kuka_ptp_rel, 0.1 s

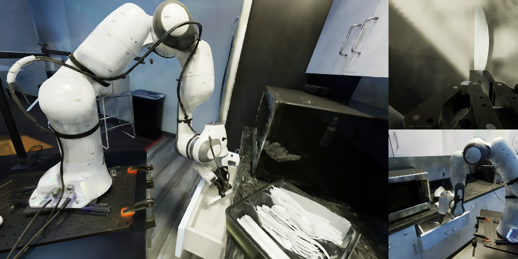R joints 14 41 -19 -133 -26 187 15, 531 -44 -110, 22 -16 -96, -16 97 -20, 11. Camera 190 -509 431, 31 87 -39, 95 -28 12

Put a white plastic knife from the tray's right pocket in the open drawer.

PTP_REL {A1 -0.01, A2 0.42, A3 0.11, A4 0.24, A5 0.33, A6 0.07, A7 0.37}
GRIP(0.1)
